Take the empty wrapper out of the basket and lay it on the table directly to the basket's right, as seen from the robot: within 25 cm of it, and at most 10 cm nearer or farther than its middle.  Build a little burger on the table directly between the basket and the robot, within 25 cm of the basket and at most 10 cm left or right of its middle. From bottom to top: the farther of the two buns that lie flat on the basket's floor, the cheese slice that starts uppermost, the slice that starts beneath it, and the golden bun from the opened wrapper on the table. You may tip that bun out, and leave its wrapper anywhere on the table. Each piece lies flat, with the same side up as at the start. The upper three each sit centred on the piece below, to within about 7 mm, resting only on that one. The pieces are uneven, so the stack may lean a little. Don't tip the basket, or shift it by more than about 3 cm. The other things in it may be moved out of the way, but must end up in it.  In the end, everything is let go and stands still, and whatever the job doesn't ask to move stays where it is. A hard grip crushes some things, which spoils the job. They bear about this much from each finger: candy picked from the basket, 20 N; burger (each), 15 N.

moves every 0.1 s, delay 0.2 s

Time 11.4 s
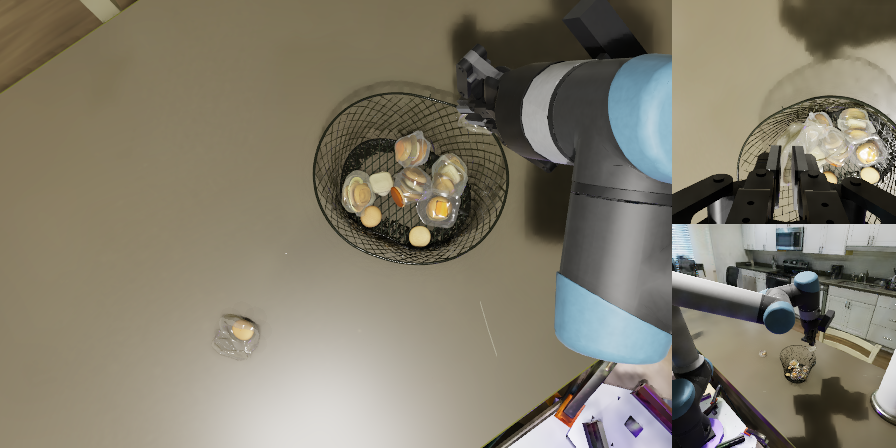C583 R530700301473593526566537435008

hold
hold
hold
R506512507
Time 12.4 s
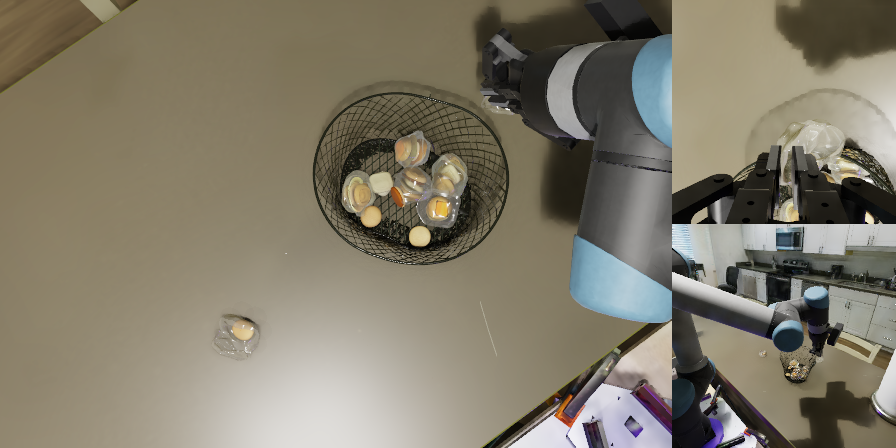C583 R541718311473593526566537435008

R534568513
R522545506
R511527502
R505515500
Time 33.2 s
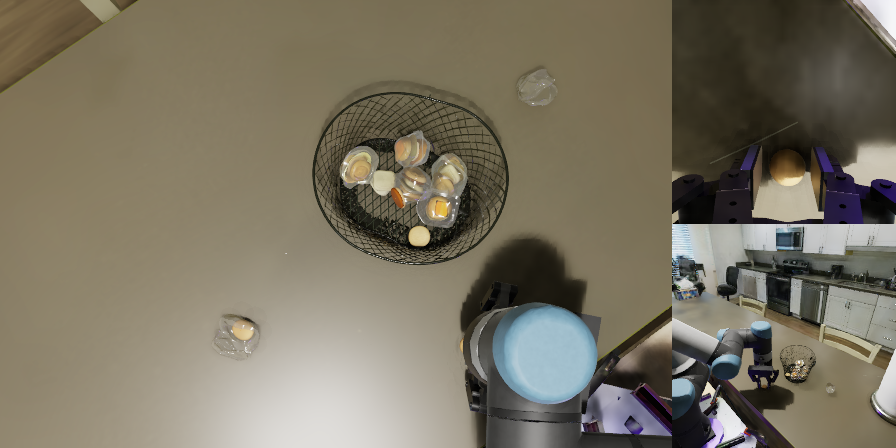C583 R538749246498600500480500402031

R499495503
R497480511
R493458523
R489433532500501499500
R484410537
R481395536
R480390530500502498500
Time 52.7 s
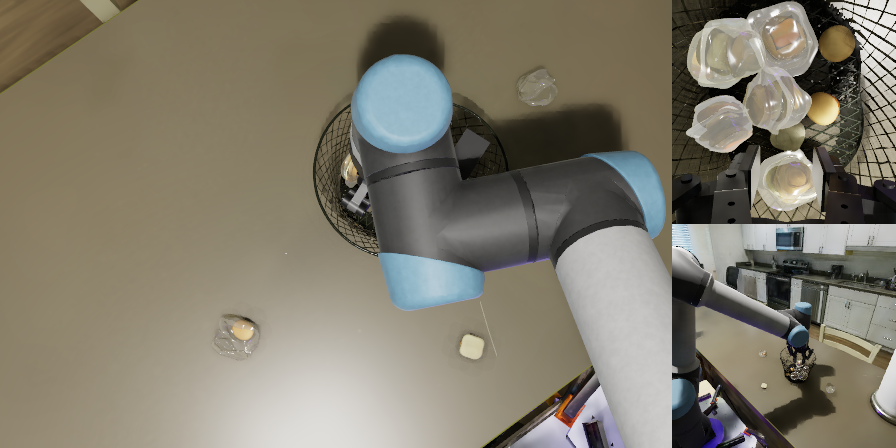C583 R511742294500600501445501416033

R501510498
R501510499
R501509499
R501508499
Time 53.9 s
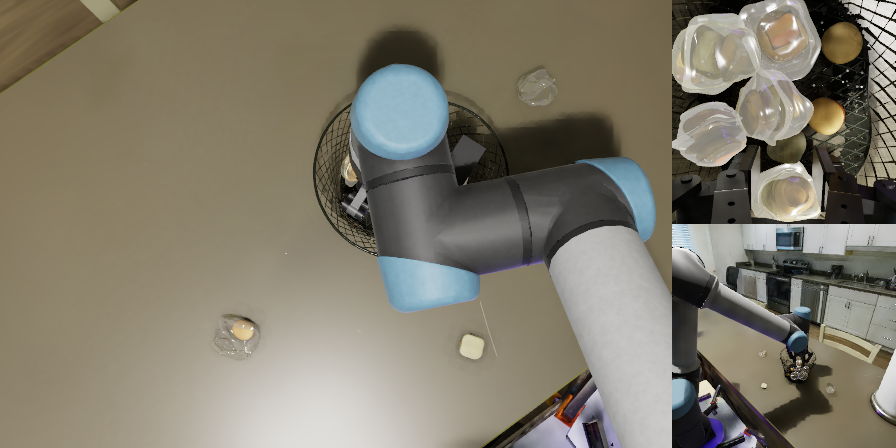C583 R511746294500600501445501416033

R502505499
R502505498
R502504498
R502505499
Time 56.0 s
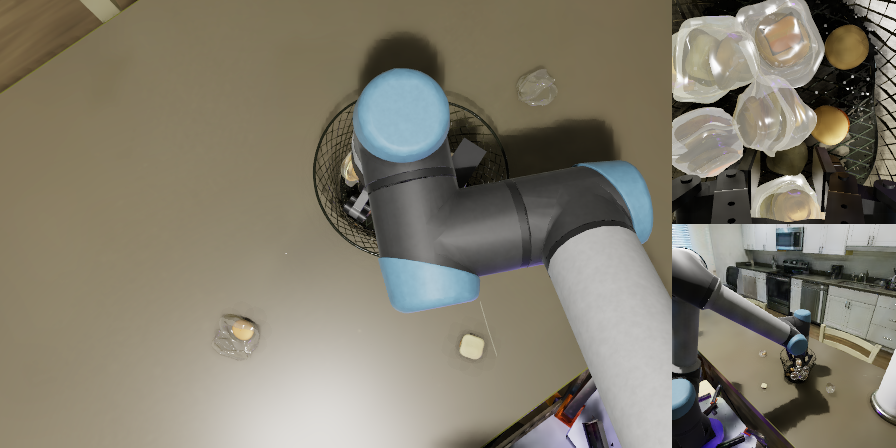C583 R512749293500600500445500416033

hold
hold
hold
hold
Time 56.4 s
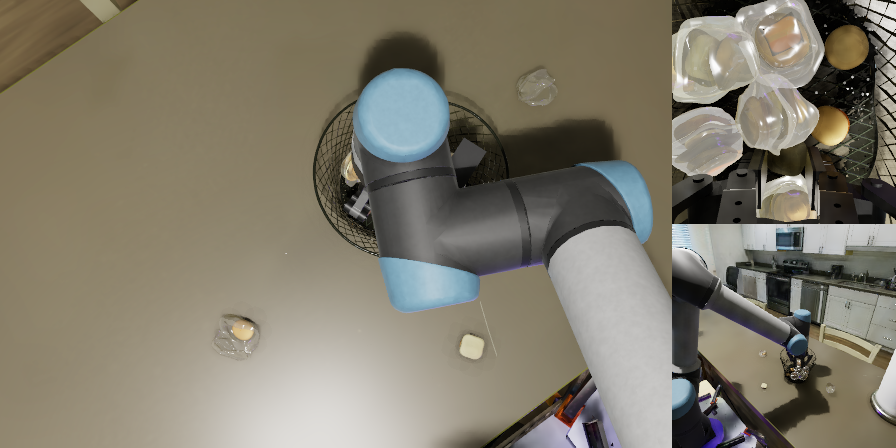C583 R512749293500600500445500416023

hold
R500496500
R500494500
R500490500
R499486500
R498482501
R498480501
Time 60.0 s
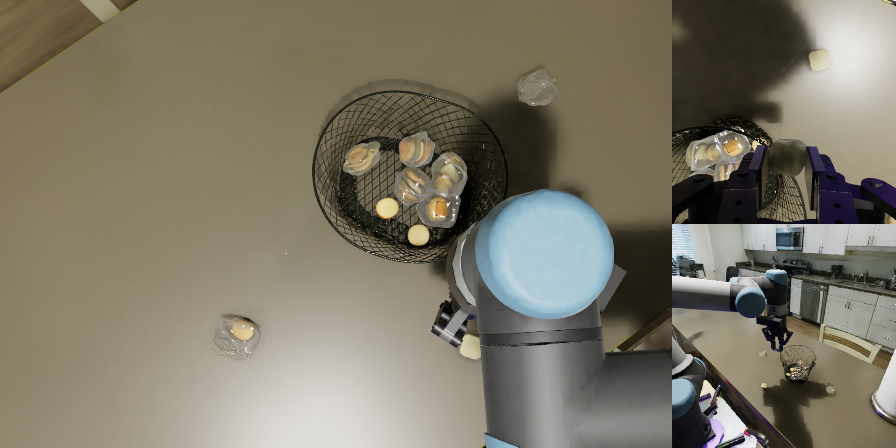C583 R529705261500600501445501416024

R502500498
R502501499
hold
hold
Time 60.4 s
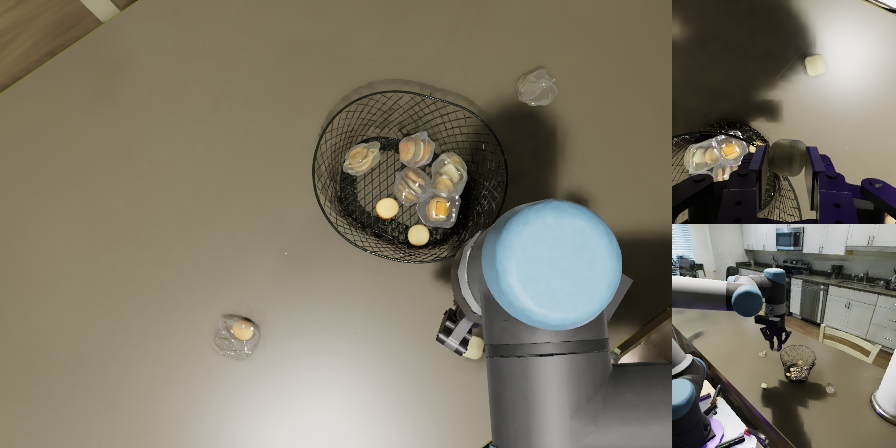C583 R530704260500600500445500416024

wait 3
R500510500
R504535496
R508569488
R512601476
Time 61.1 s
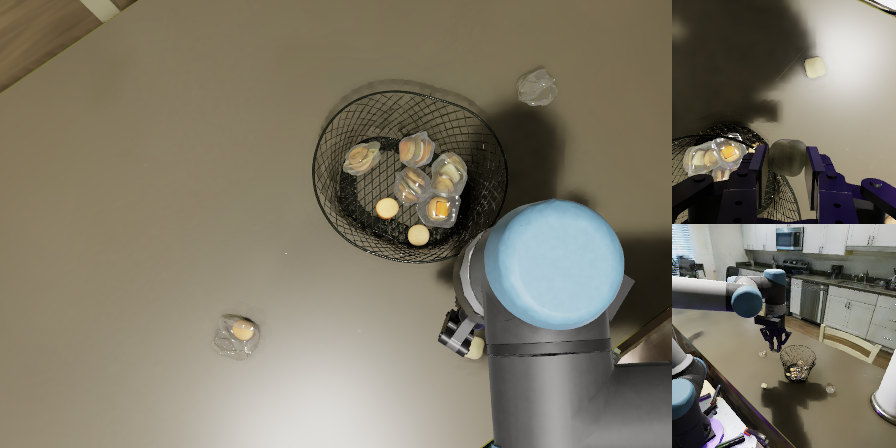C583 R530706260500600500446500416024

R515619464
R512596467
R511589462
R508568467
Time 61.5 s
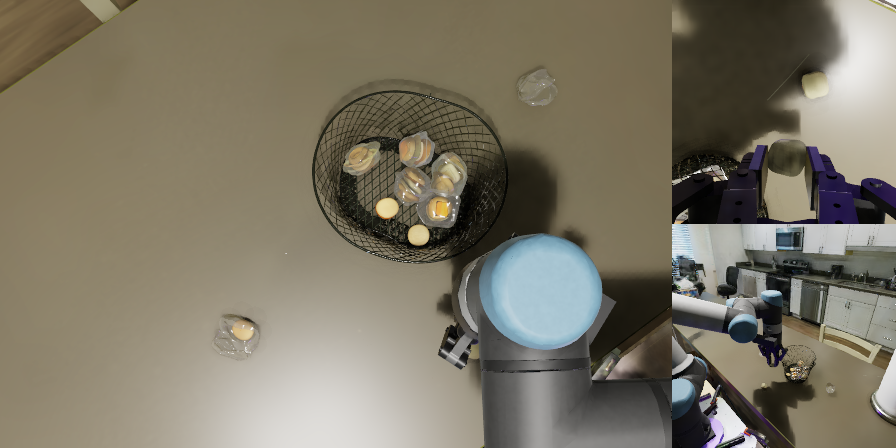C583 R533730255500600500445500416024

R506547475
R504529484
R502515491
R501507496
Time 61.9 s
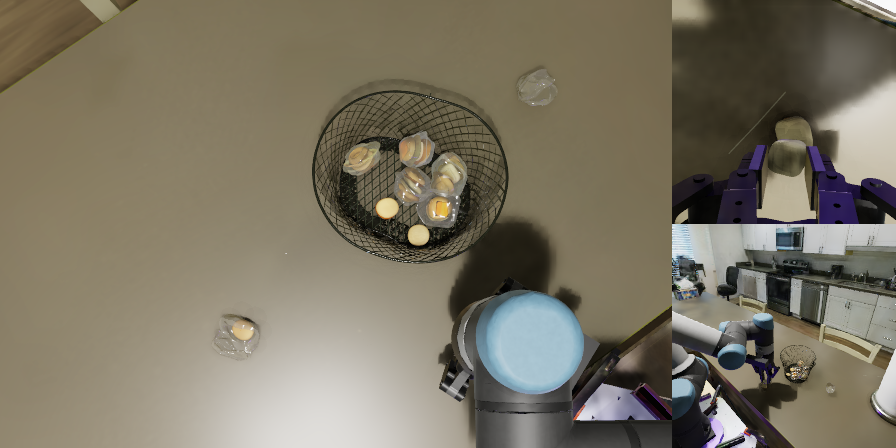C583 R535745247500600500445500416024

R500503499
hold
hold
hold
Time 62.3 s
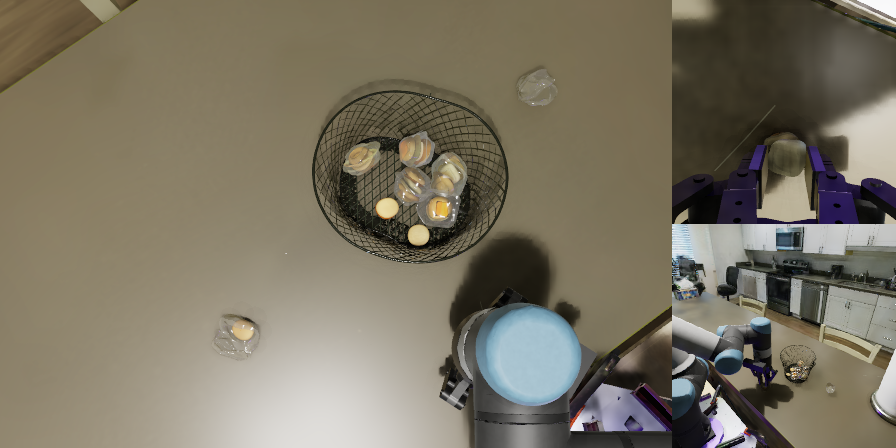C583 R535747246500600500445500416024

hold
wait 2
R500499501500500500540
R500499500500500500540
R500499500500500500540
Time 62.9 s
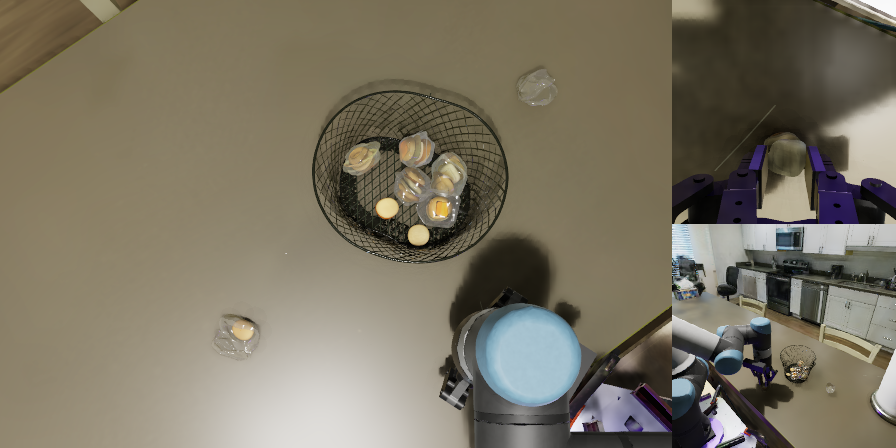C583 R535747246500600500445500416024

R500499500500500500540
R500499500500500500530
R500499500500500500515
hold
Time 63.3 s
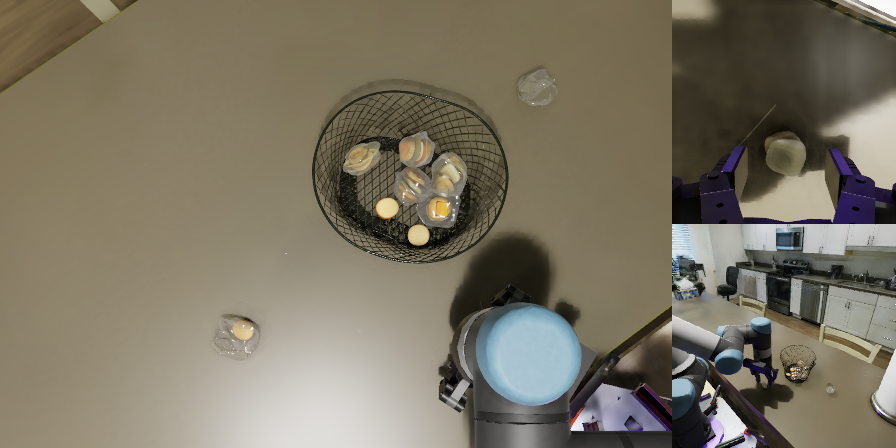C583 R535747246500600500445500416062

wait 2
R493496500500494500500
R473485500500479500500
R447471497500459500500
R420456490500439500500
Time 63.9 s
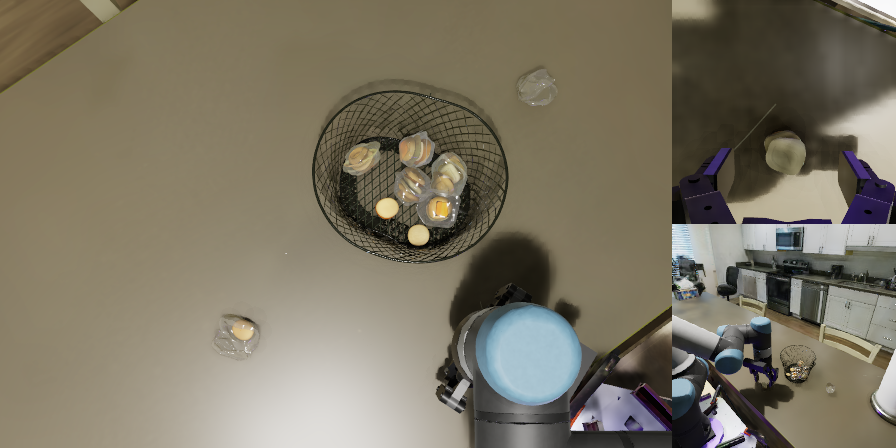C583 R534746246500600500448500415063

R402446481500427500500
R399445472500425500500
R414453471500437500500
R440468476499456500500
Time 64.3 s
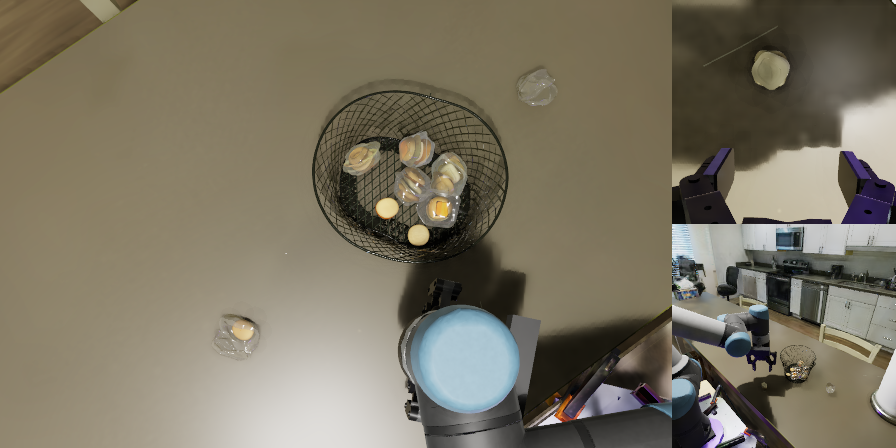C583 R515735244500600500495500400063

R463481484499473500500
R481491491499486500500
R491496495500493500500
R496499497500497500500
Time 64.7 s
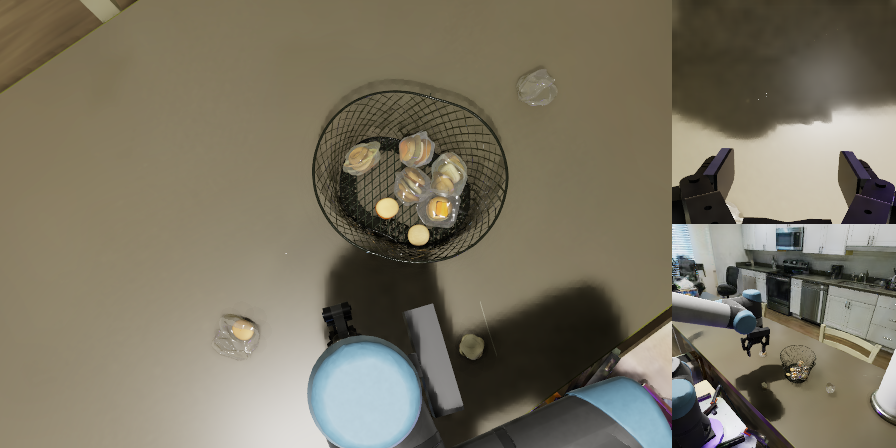C583 R501727239500600500530500405063

R498500498
hold
hold
hold
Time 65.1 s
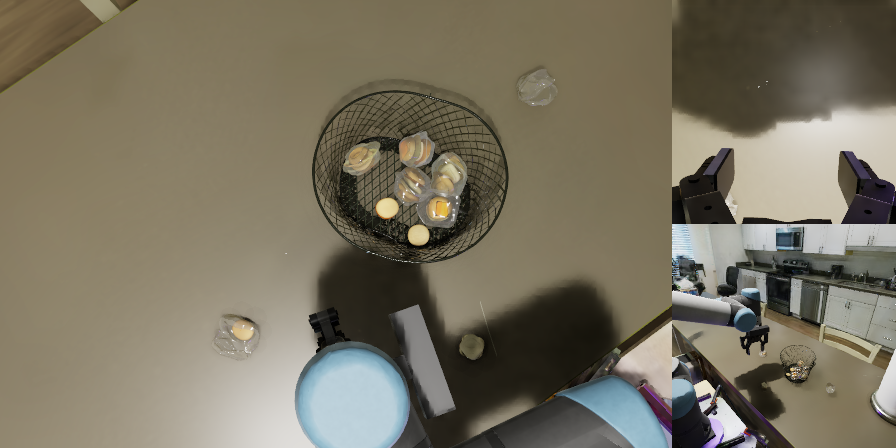C583 R500727238500600500533500406063

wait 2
R498501502500498500500
R493500505500493500500
R484500510500484500500
R474501514500474500500
R464502519500465500500
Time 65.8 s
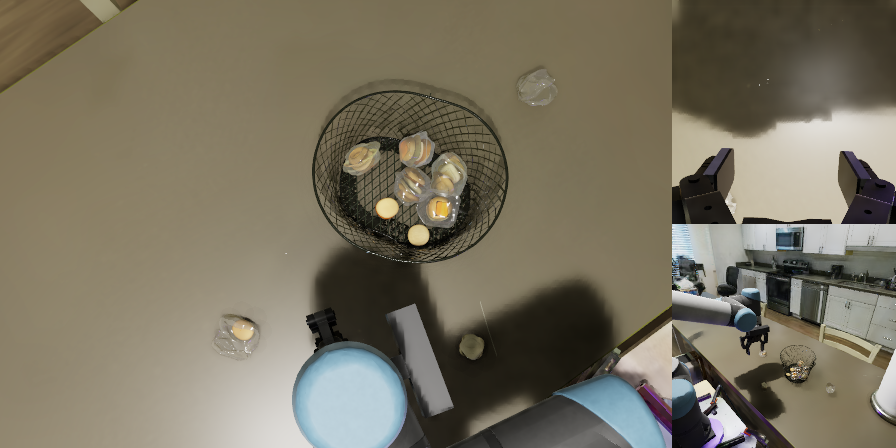C583 R499727239500600500536500407063

R455504521500457500500
R448506522500452500500
R444508522500450500500
R444510520500451500500
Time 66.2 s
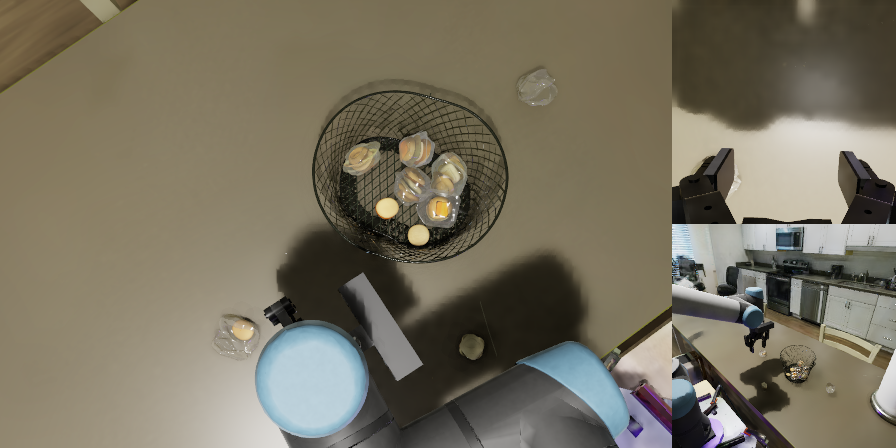C583 R490728244500600500562500422063

R447511517500454500500
R453511514500461500500
R464509510500470500500
R476507506501480500500
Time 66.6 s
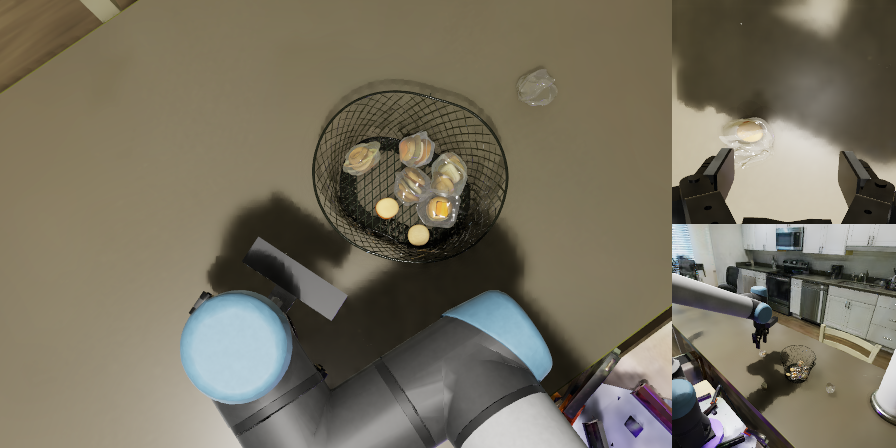C583 R477730248500600500588500452063

R486504504501489500500
R493502502501494500500
R496501501
R498500501
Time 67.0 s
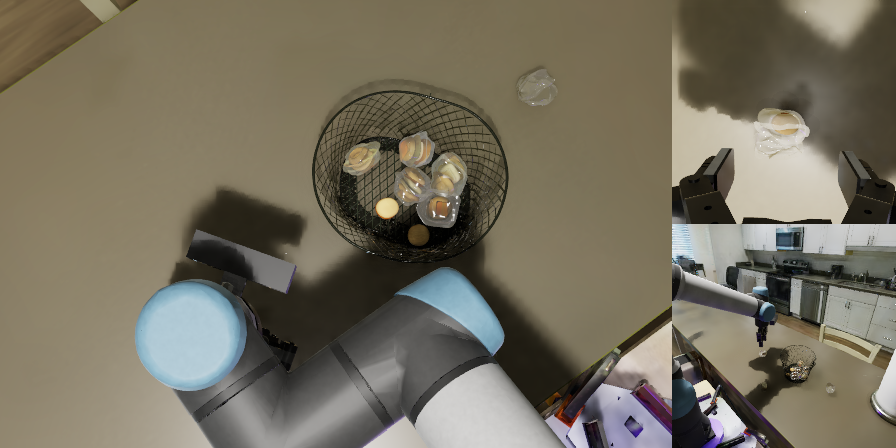C583 R472731250500600500594500467063

hold
hold
hold
hold
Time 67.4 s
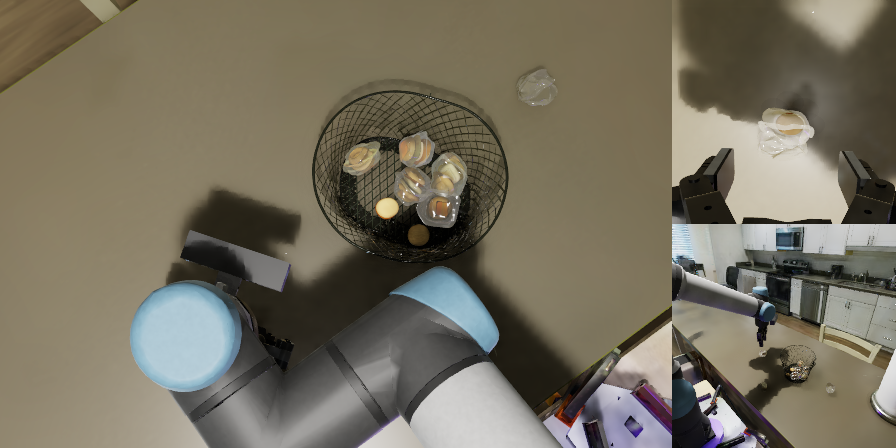C583 R471732250500600501595500468063

hold
R499518501499503500500
R499551502499508500500
R499567501499510500500
R500560500500509500500
R501543499500507500500
R502525498500504500500
R502513498
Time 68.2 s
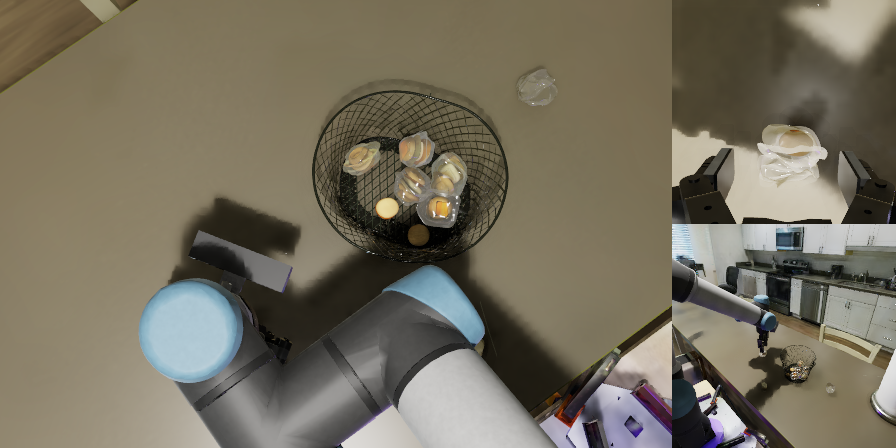C583 R471745251500600500592500462063

R502507498
R502504498
R501503498
R501502499
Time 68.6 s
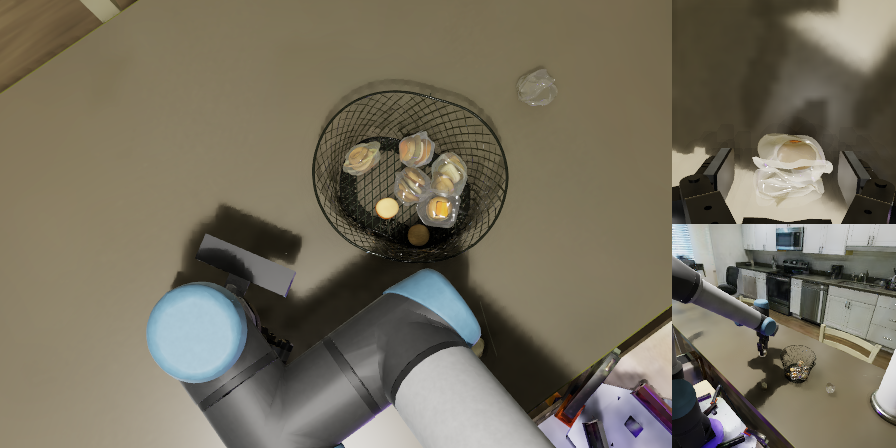C583 R471748251500600501592500461063

hold
hold
hold
hold
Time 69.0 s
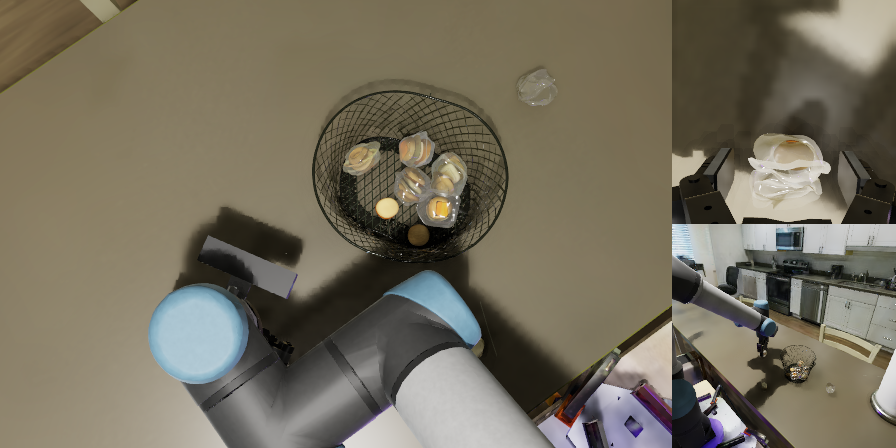C583 R471749250500600500592500460063

R500499500500500500477
R500499500500500500477
R500499500500500500477
hold
R500498501500500500488
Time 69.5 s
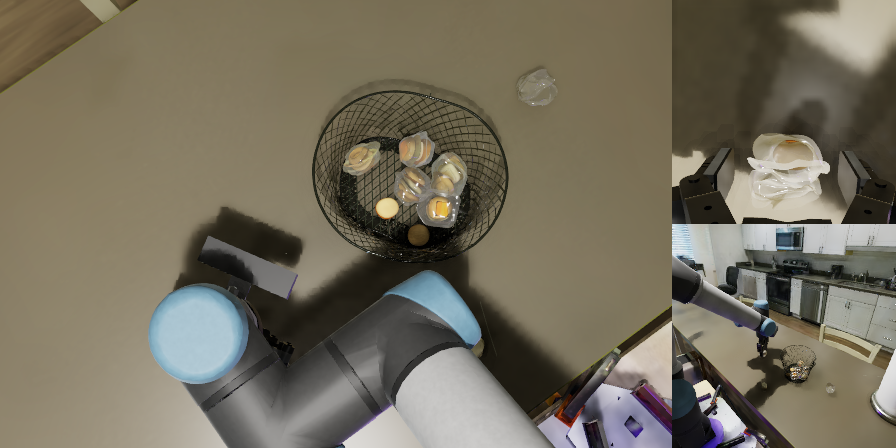C583 R471749250500600500592500460053

hold
hold
hold
hold
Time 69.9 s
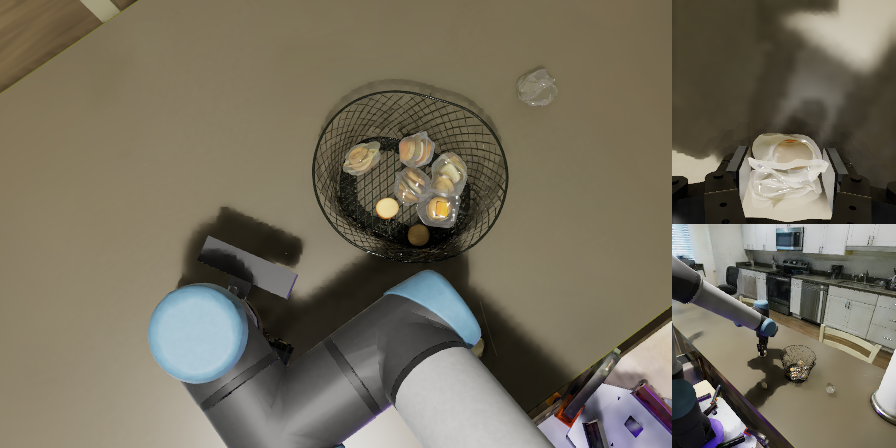C583 R471749250500600500592500460044

R499497500507504497490
R498494500514507494490
R497493499520510491490
R496492497524512488490
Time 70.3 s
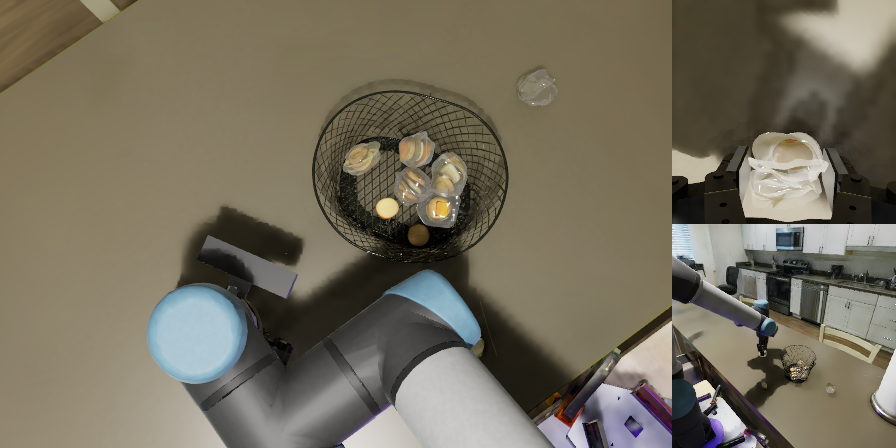C583 R471748250502600503591500459044

R496492496526513486490
R496492496527514485490
R496493496527514484490
R496494496526514484490
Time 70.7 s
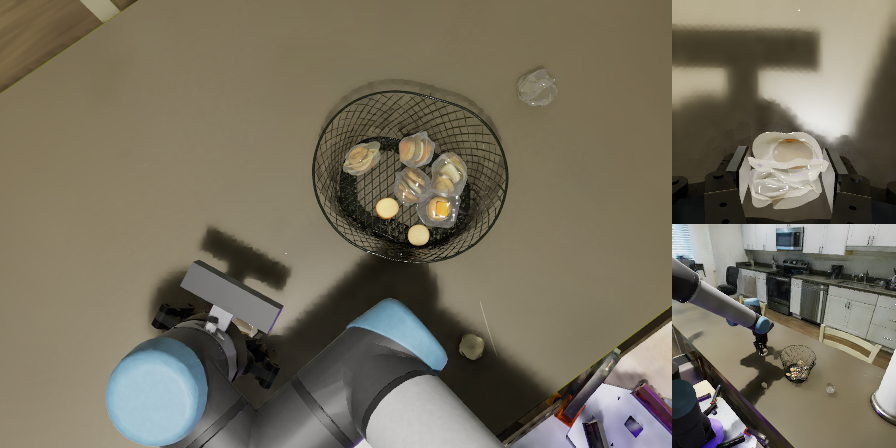C583 R470746250513597521586499449044

R495494496526514483490
R495495496525514482490
R495495496525514481490
R495496496525514480490
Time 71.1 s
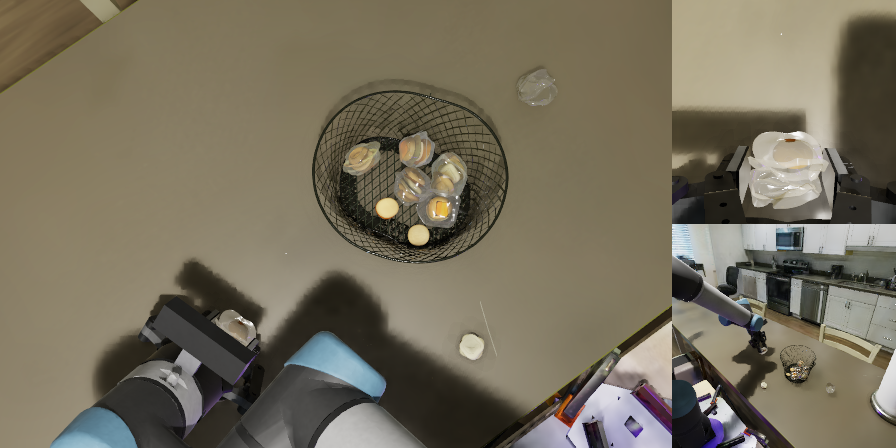C583 R470744250530587539579499439044

R495496495524514479490
R495497495523513479490
R496498496518510483490
R496499496516508484490
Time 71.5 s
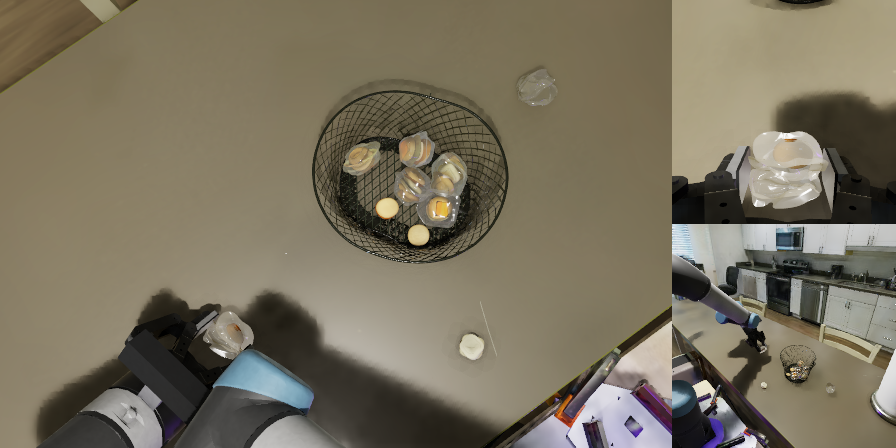C583 R469743249550571549571500429044

R496499496514507485490
R496500496513506485490
R496500496513504485490
R496500496513502485490
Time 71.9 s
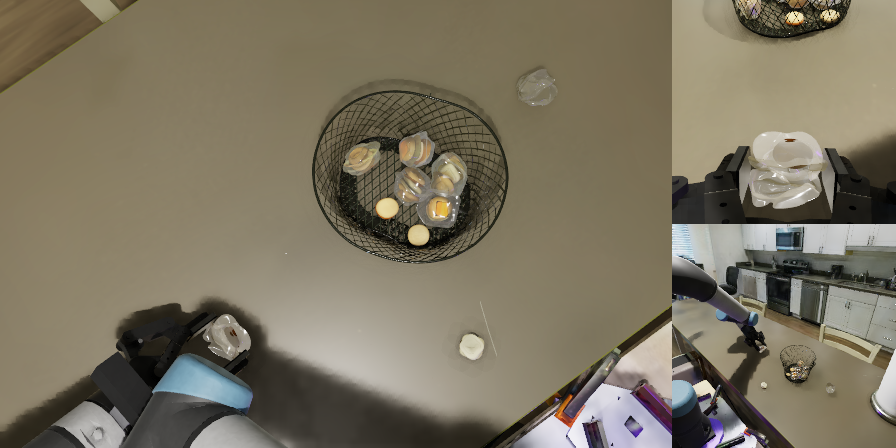C583 R469742248562557553565500424044

R496500497513501485490
R496500497510500488490
R496501497510500488490
R496501497510499488490
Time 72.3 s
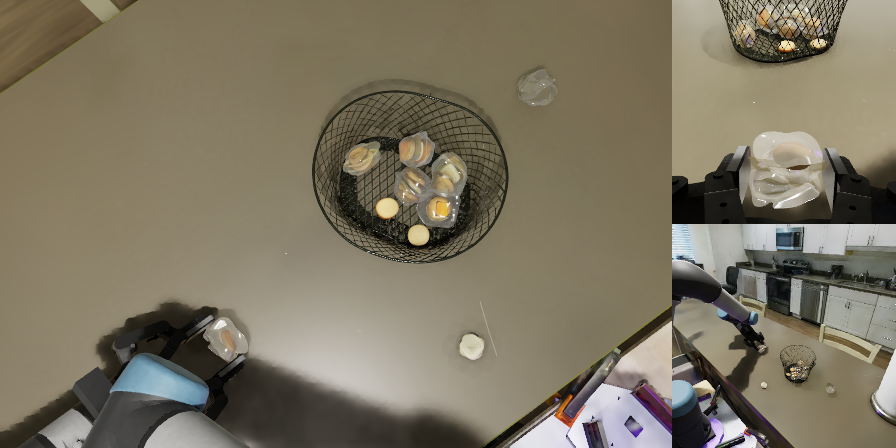C583 R468741248570543557563500422044

R496501497511499487490
R497501497510499488490
R497501497510499488490
R496501497510499487490
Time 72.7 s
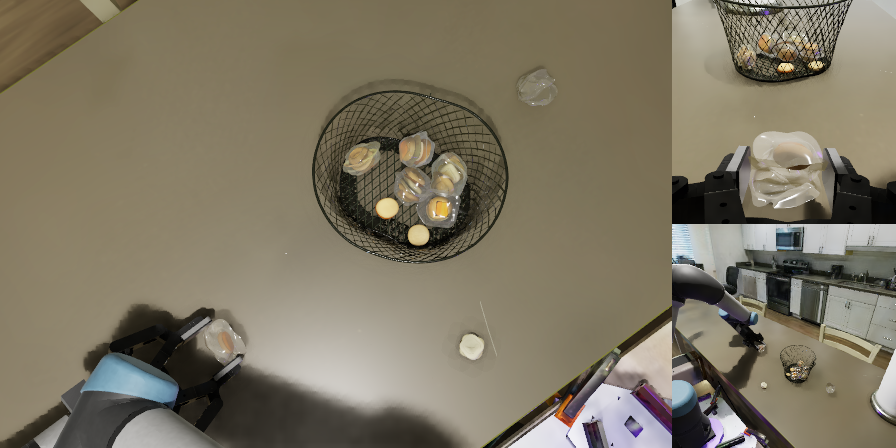C583 R467741247574531560563500422044

R496501496511499486490
R496501497509499489490
R497502497507499492490
R497502498504499495490
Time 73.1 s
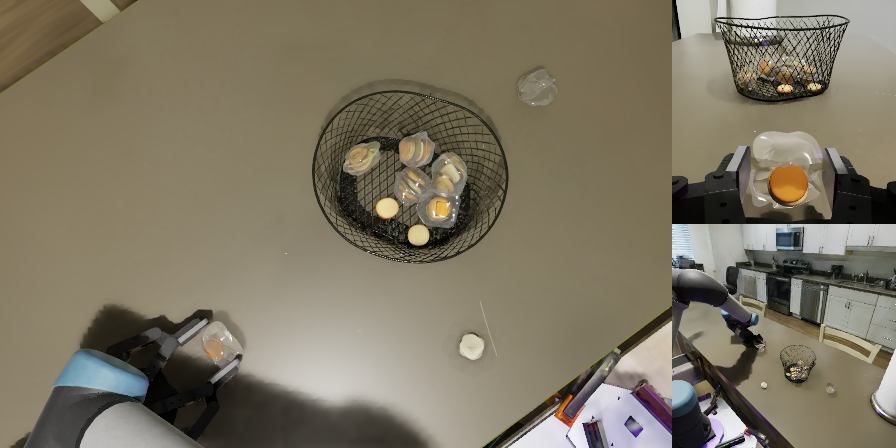C583 R467740247576518562563500422044

R498503498502499497490
R498503498
R499503498
R499503499
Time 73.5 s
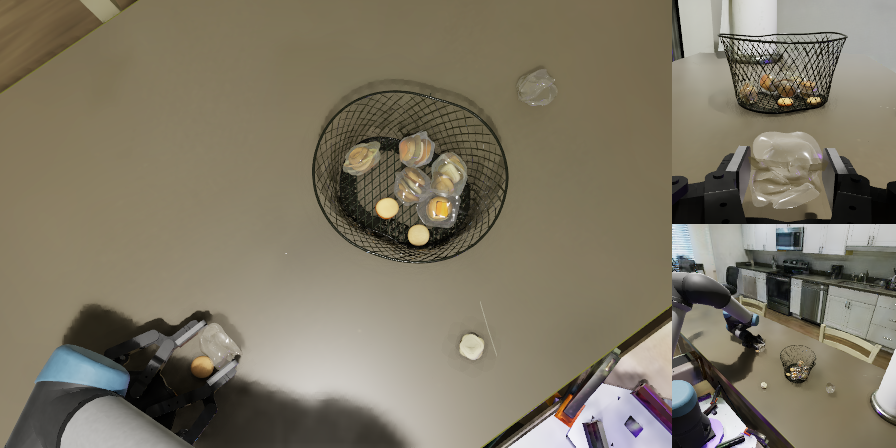C583 R467740247577513563563500423044

R499502499
hold
hold
hold
